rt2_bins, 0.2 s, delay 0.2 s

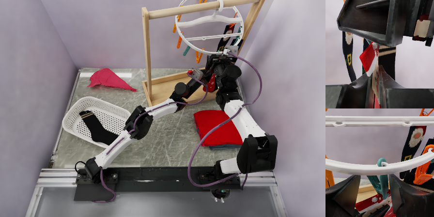R 469 -253 377, 99 8 15, 8 -100 -1, 48. L 459 -265 304, 48 -66 58, -81 -59 -1, 7. Camera -176 5 957, 52 -2 -85, 0 -100 2

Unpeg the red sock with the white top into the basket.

0 128 128 128 128 127 126 115 128 128 129 127 128 127 255
